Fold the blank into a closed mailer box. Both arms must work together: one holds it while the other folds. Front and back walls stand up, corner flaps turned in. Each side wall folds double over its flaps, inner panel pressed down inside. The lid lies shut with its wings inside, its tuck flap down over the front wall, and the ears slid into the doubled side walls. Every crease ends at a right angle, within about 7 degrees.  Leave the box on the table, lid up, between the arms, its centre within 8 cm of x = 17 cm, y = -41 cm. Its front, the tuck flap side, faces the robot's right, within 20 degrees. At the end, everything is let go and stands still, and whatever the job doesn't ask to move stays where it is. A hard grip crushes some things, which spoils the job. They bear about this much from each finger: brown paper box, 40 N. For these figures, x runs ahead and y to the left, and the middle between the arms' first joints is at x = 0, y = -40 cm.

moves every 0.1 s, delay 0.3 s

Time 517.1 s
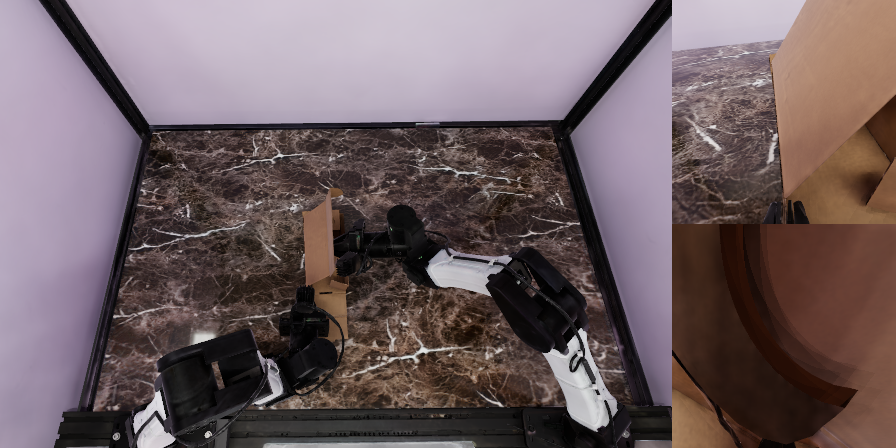C565 R488706331402518505491431572002 L481722313500522598600508498003

R495469502500503502500
R497469502503502503500
R497469501504501504500
R497468501504500504500
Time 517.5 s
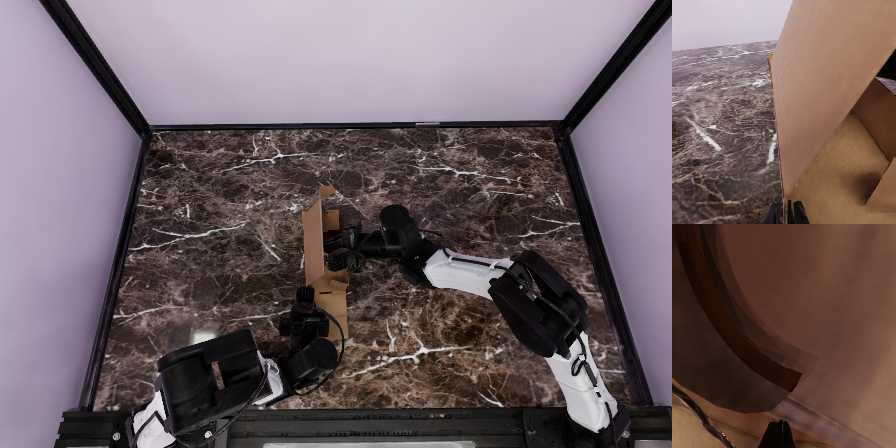C565 R486706331403523509493438578002 L481722313500522598600508498003

R497467501505500505500
R497469500505500505500
R497475500504499504500
R497487499503499503500
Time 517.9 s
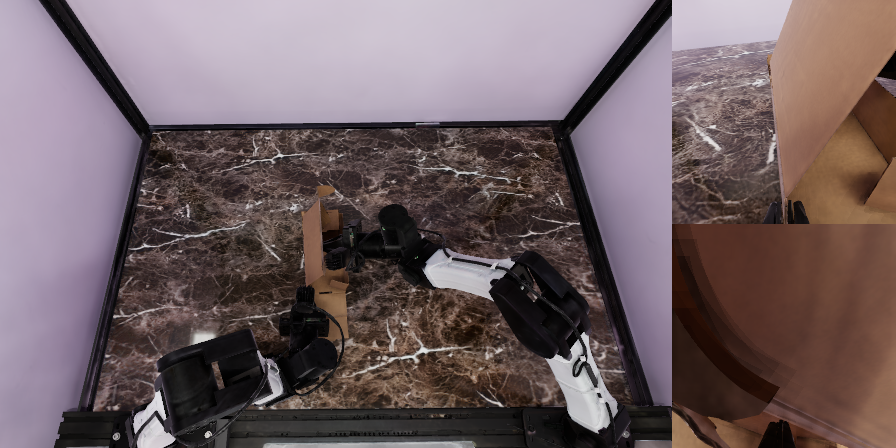C565 R486705332403523510493439579002 L481722313500522598600508498003

R498498500
R500505499
R501507499
R501507499
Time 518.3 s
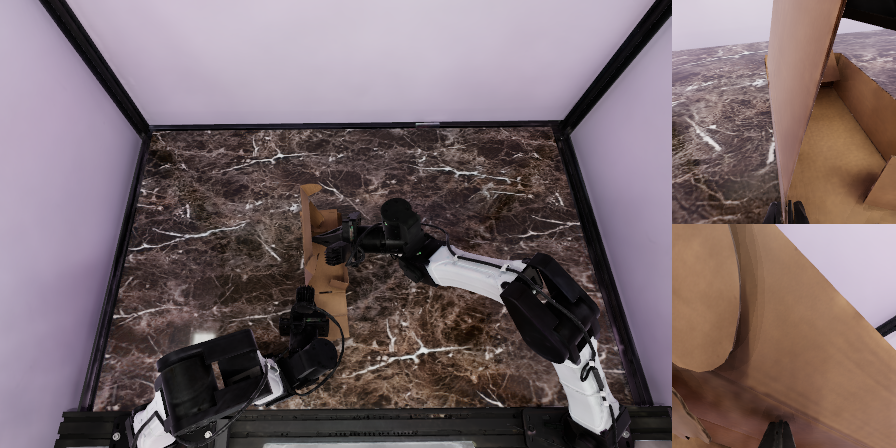C565 R485697332402519510496435576002 L481722313500522598600508498003

R501508499
R501508499
R501509499
R501509498
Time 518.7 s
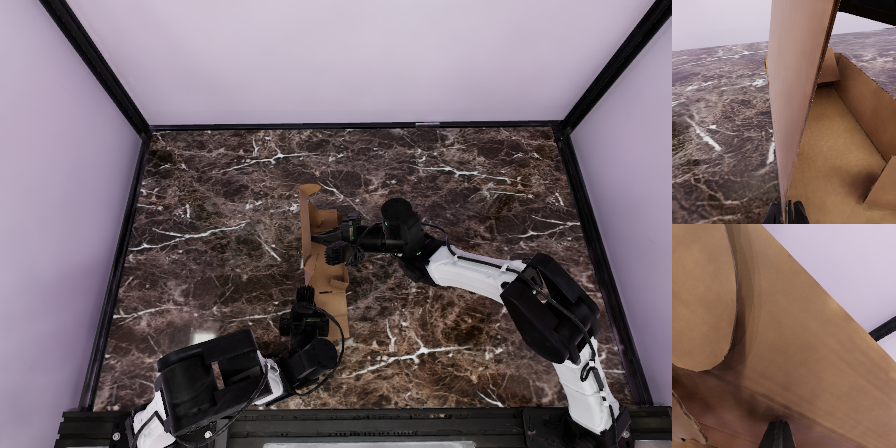C565 R485696332402518511496435576002 L481722313500522598600508498003

R501509499
R501509498
R495509499496500497500
R489508500494501496500
R487507500492502495500
R486504501490504493500
R488504502489505492500
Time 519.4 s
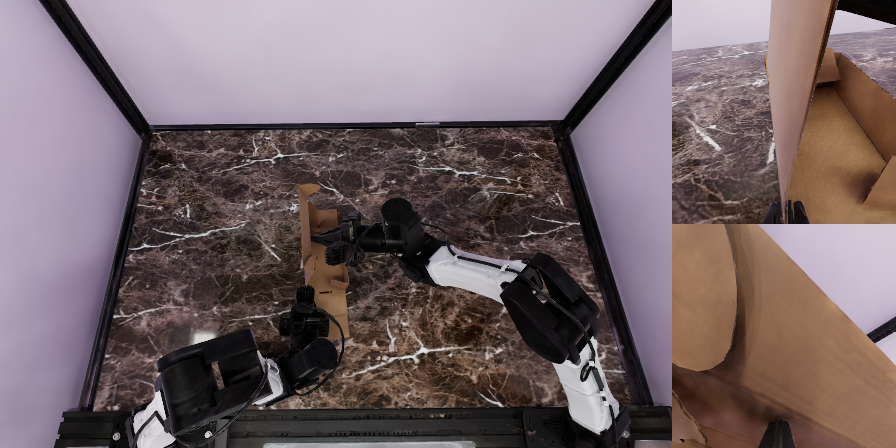C565 R484697332402518510496435576002 L481722313500522598600508498003

R490505503488506491500
R491505504488507491500
R491506504488508491500
R491507505488508491500
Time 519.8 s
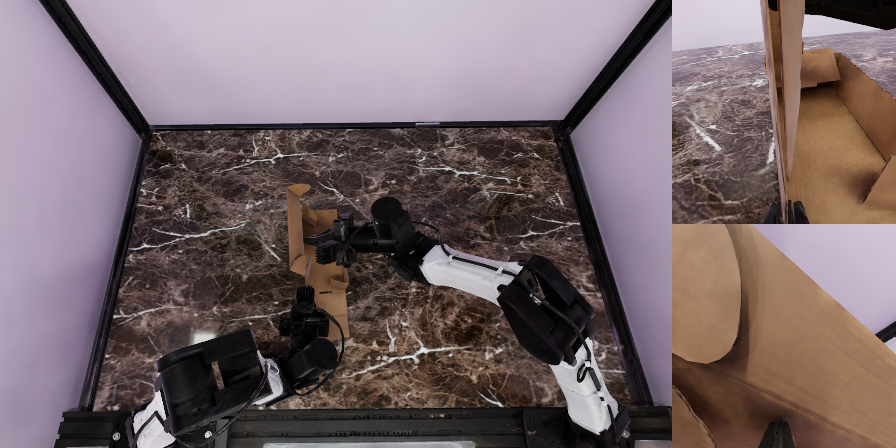C565 R480696331403522509494441580002 L481722313500522598600508498003

R491507504489508491500
R492508504489508491500
R493510504488508490500
R493512504488508490500
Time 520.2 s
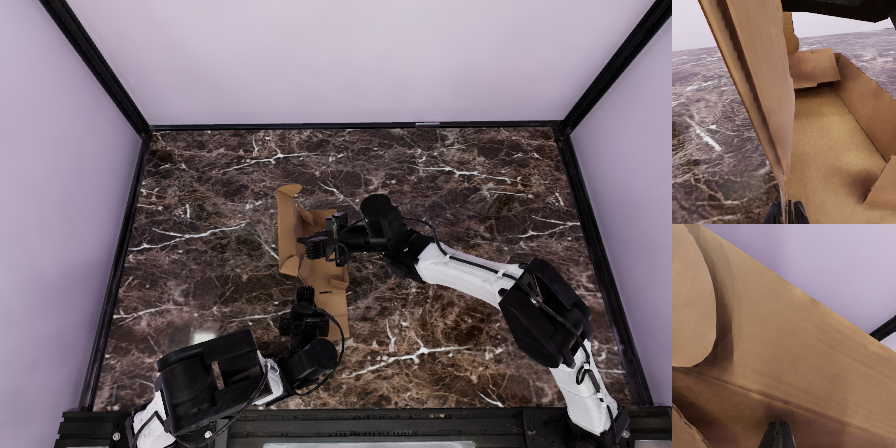C565 R477695331405528511494448586002 L481722313500522598600508498003

R493512504488508490500
R493513503488509491500
R493513503488509491500
R493513503488509491500
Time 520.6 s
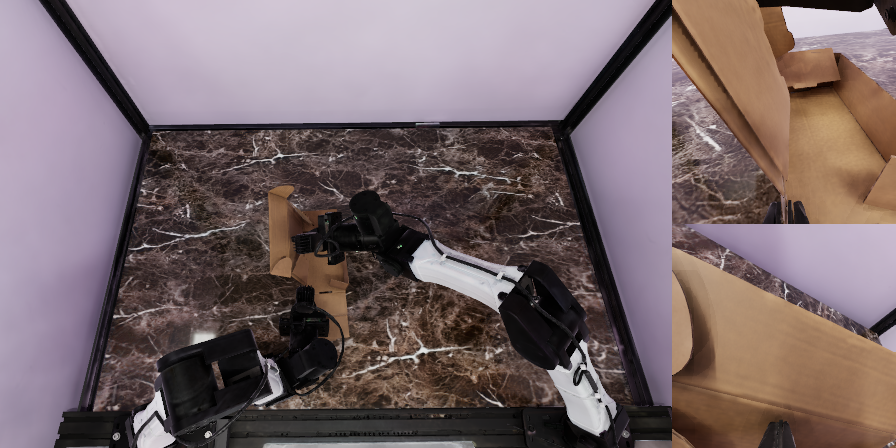C565 R474695331407535512496456590002 L481722313500522598600508498003

R494513503489509491500
R495513503489509491500
R495513503489509492500
R495513503489509492500
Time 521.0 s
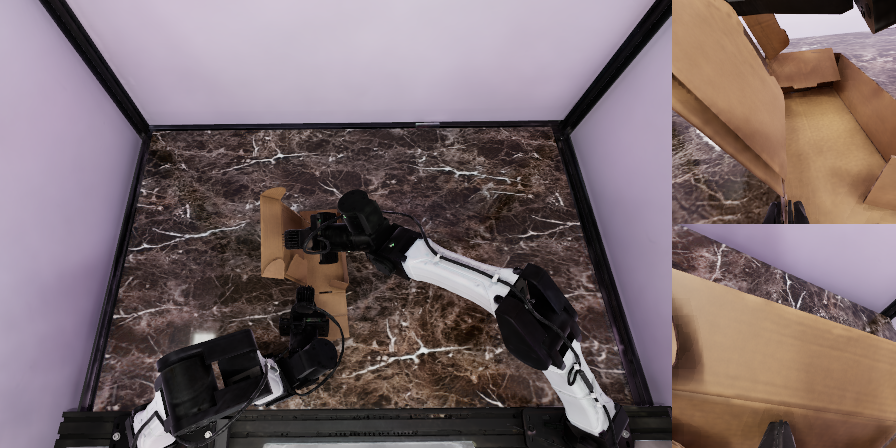C565 R471697331410540514499465594002 L481722313500522598600508498003

R495513503489509492500
R496513502491508491500
R496513502492507491500
R496514501494506491500
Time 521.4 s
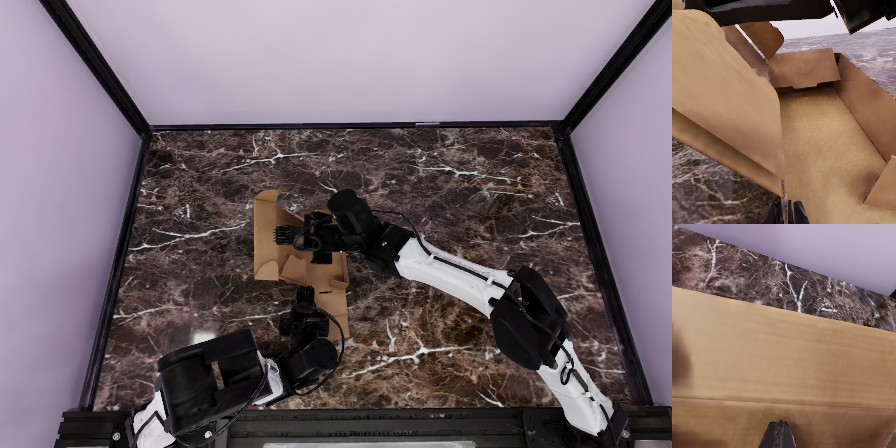C565 R469698331412546515502473596002 L481722313500522598600508498003

R497514501495505491500
R497515501496504490500
R498515501497503490500
R500513501498503492500
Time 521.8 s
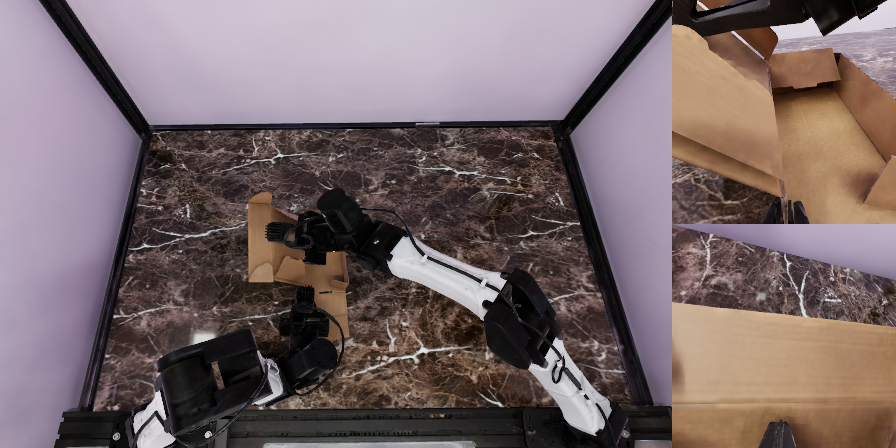C565 R466700332415550516505478597002 L481722313500522598600508498003

R503513500498503493500
R504511500499502494500
R503508501499502495500
R507503501500502497500
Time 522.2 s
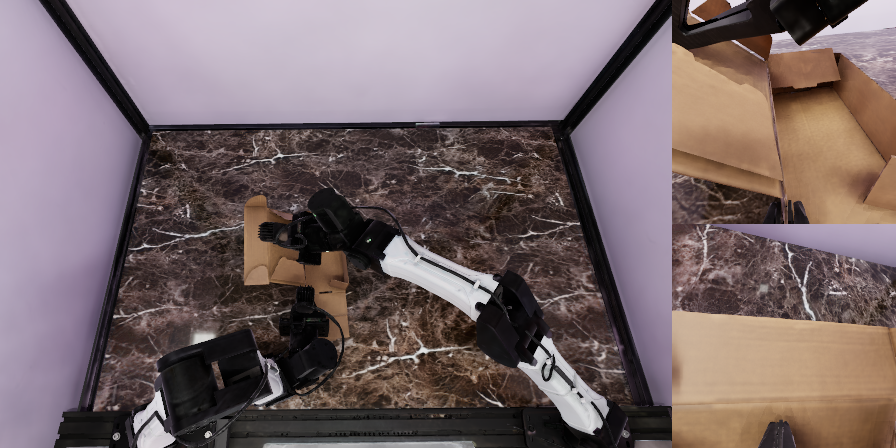C565 R465701332417554515505480598002 L481722313500522598600508498003

R510497502500502499500
R514493502
R517484503502502502500
R518465506504502505500
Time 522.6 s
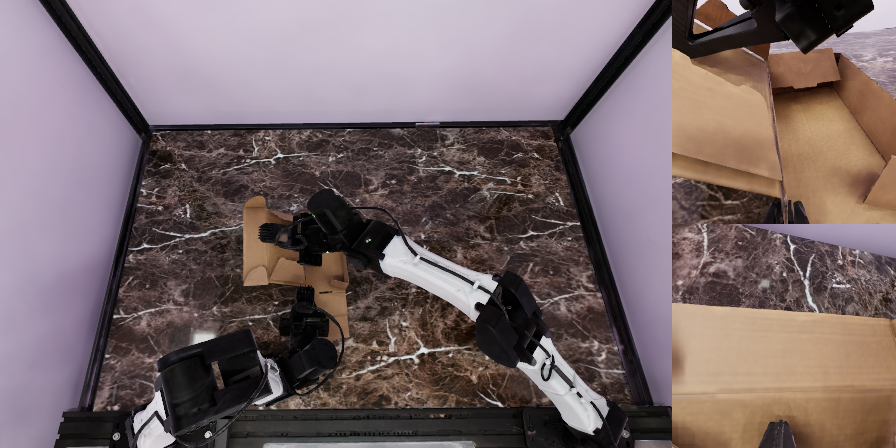C565 R466704331419556515505481598002 L481722313500522598600508498003

R517449507505501507500
R511445511506501508500
R507452511506501508500
R504465506505500506500
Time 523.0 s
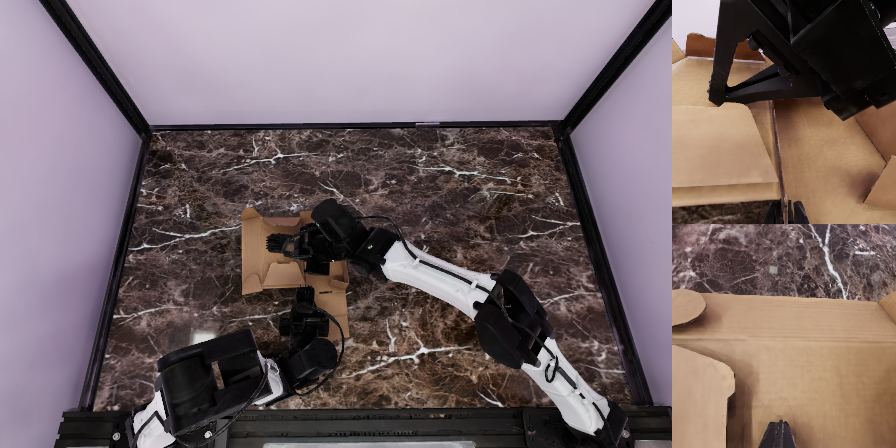C565 R470709329422561513504485599002 L481722313500522598600508498003

R503475502503499504500
R503478502503499503500
R503476503503499504500
R502477501503499503500
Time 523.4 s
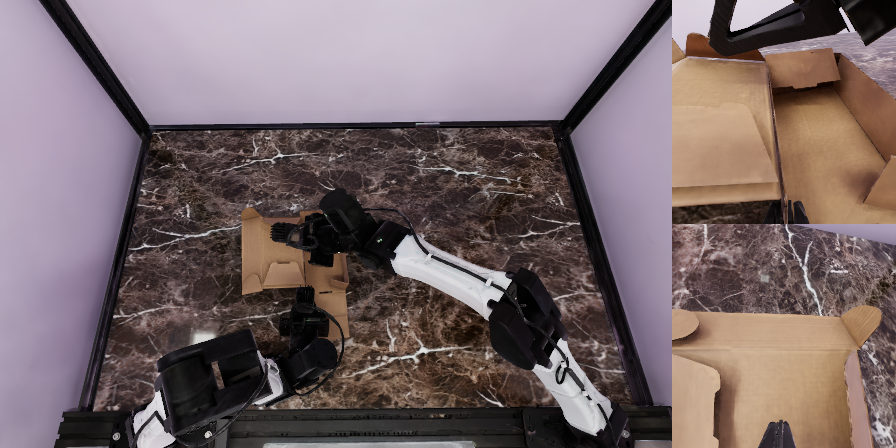C565 R472703331420558516507482598002 L481722313500522598600508498003

R501479500502499503500
R501486502502499502500
R501497502
R501505502
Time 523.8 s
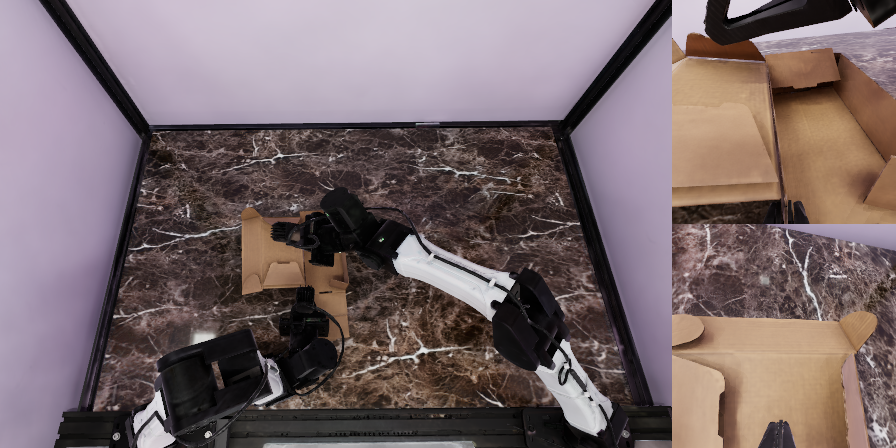C565 R472698331418555516506481598002 L481722313500522598600508498003

R500507501
R499507499
R499507499
R499507499
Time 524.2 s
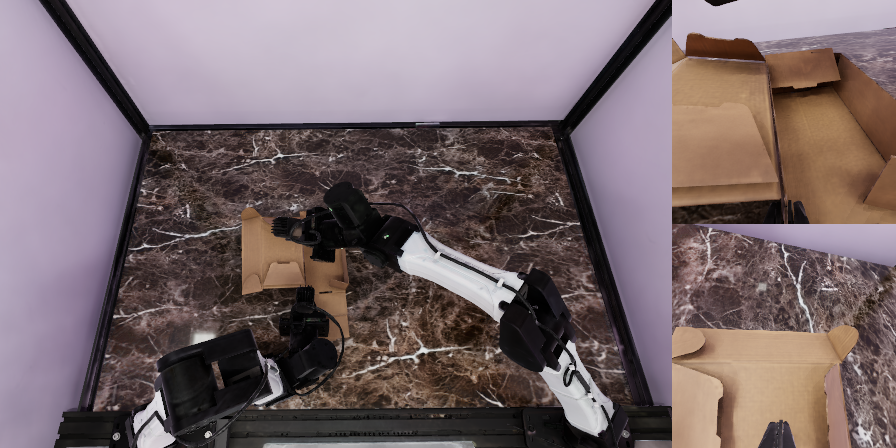C565 R472695332417554516506480598002 L481722313500522598600508498003

R499507499
R499507500
R500506500
R500506501
R507501499498501498500 L501500500
R515496498497502496500 L501500499
R522492496496502494500 L503500498500501500500
R528486494496503493500 L504500497500502500500
R533480497496504492540 L505500496500504500500
R535474500497504492540 L507500494500505500500
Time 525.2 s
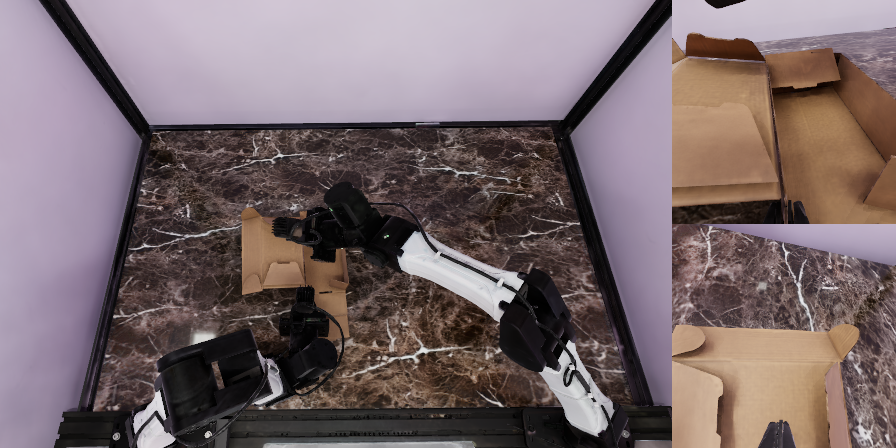C565 R473697331419556515506481598002 L481722313500522598600508498003

R536477503497505491530 L509500492500507500500
R538486503495505489505 L511500490500509501500
R539490503495505488500 L513500488500510501500
R539489503495505488500 L514500488500510500500
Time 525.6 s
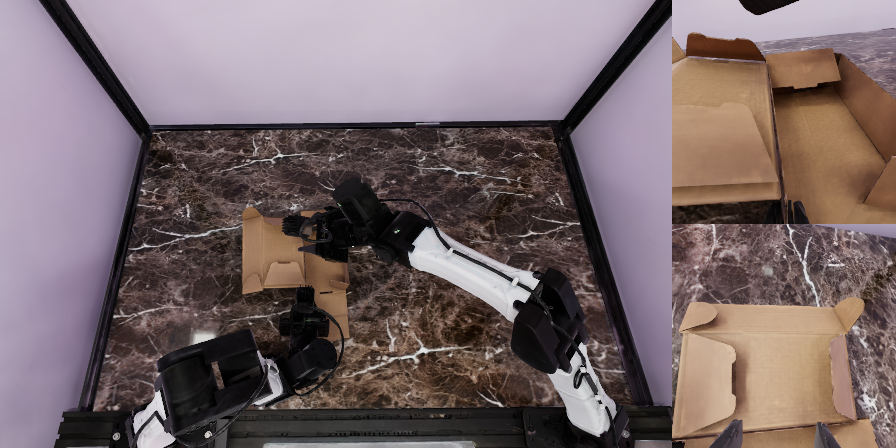C565 R481694331423562515507485599043 L481721312501522598600507497003

R538483504496505489500 L515500487500511500500
R537477504497505490500 L515500487500511500500
R536475504498505490500 L515500487500511501500
R537476503498505489500 L515500487500511501500
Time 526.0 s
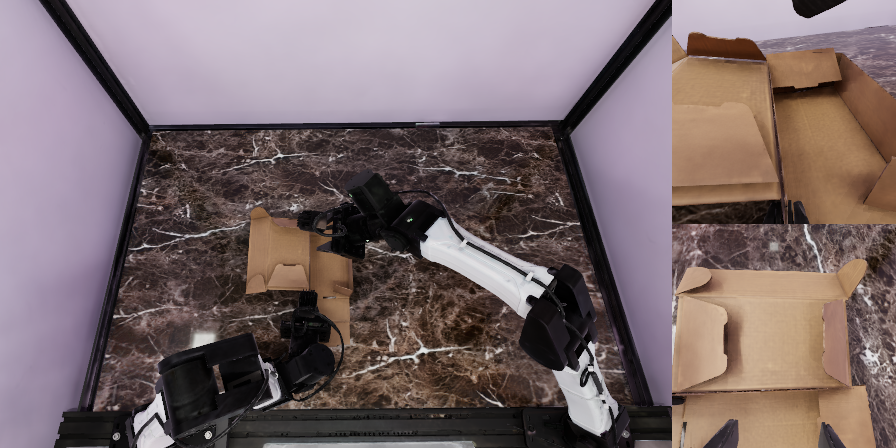C565 R491698332432572512509493599045 L484721310508522597599507490003

R538479502497505489500 L515500487500511501500
R539481501496505488500 L514501487501511500500
R540483501496505488500 L515501487501511500500
R540483501496505487500 L515501487501511500500
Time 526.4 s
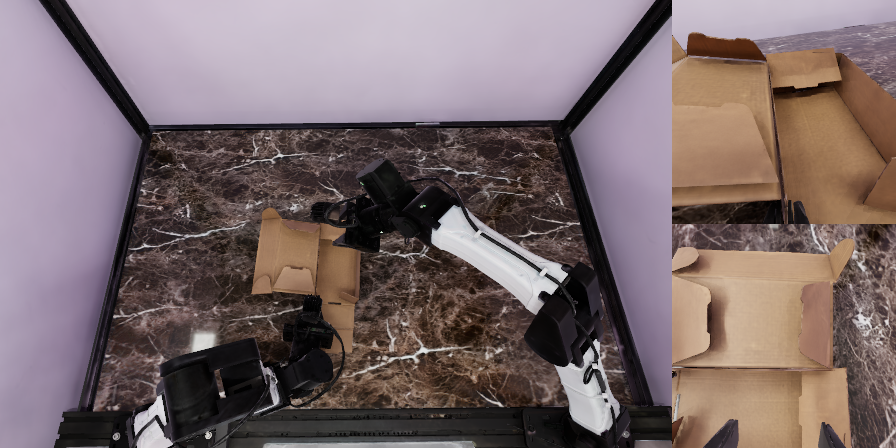C565 R499695335439578511513496599045 L487721307516523596598507482003

R530492502496504488500 L514503487500510501500
R520501503495504488500 L512505487500509502500
R511513505495503488500 L510505488500507502500
R508528505492503486500 L509505488500506502500
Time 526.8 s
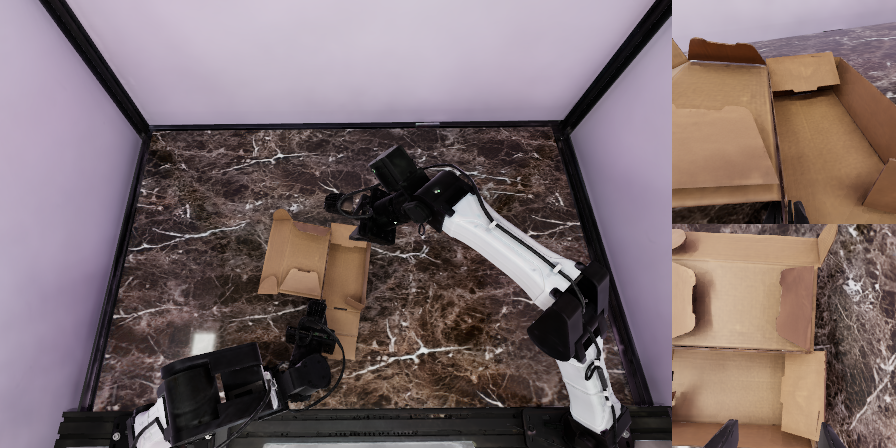C565 R508691337446583511517498599045 L490720305524522595597506475003

R511531500492503487500 L508506490500504502500
R513523495493503489500 L507506491500503502500
R515521491495502491500 L505506493500503502500
R511521494497502494500 L504506495500502502500
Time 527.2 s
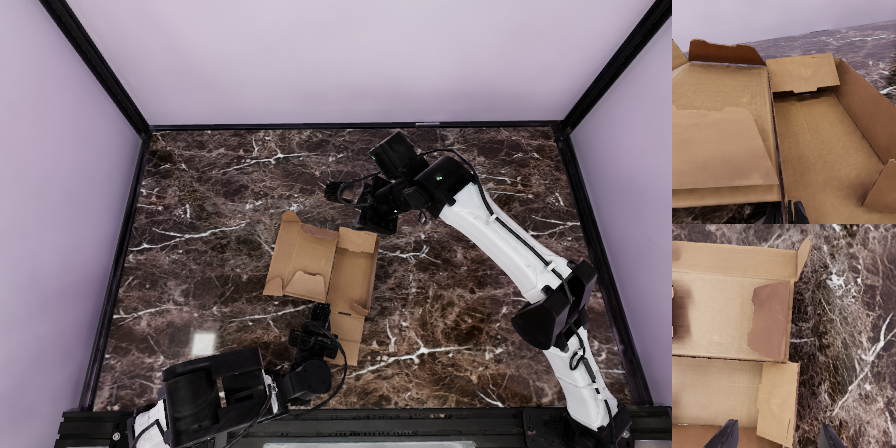C565 R507692341450586511518498598045 L492720302527522594595506471003

R510526495497502495500 L503506496
R507517499501502497500 L503506496
R503498504504502500500 L503506496
R501485505506502502500 L503506496
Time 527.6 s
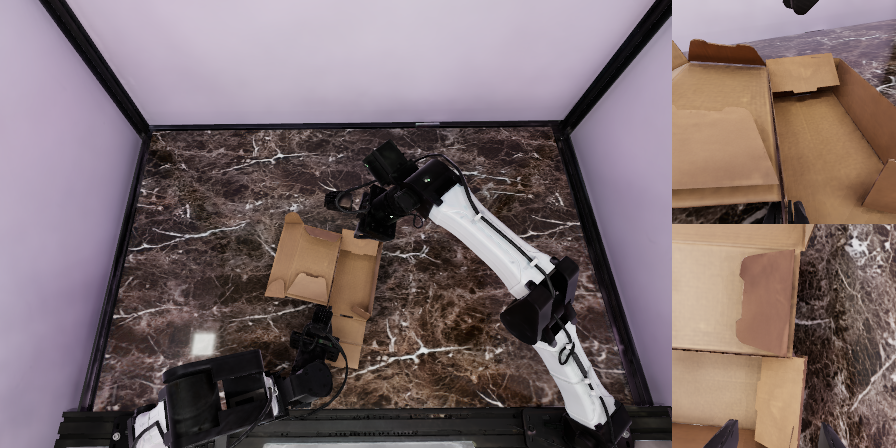C565 R510703338458590504519505598045 L493720302528522593595506470003

R501478506506502502500 L502505498
R502479503505502502500 L501503499
R504481502504502501500 L501502500
R505483501503502500500 L501502500
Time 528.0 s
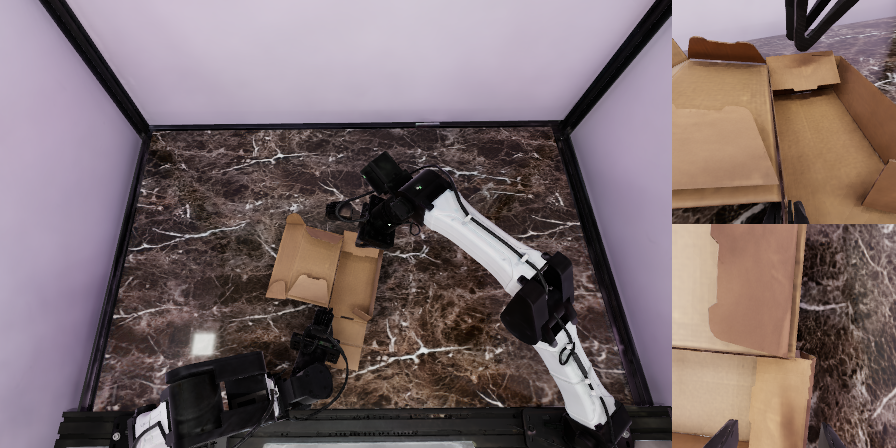C565 R510708339458591504519504598045 L494721301529522593595506469003

R504484501 L501502500
R502490501 L501502500
R502497500
R502502499
